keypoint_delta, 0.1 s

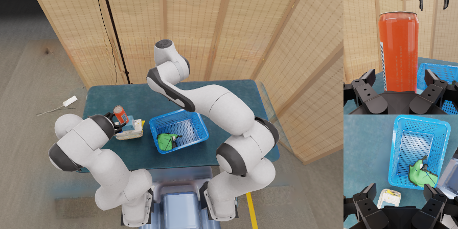R -32 824 613, 0 100 0, 44 0 -90, 80. L -311 997 560, 79 1 62, 62 1 -79, 85. Camera 1238, 0 86 50, 100 0 0

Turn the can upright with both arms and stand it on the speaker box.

R500500500502500496498500504 L480498483502500496497500503
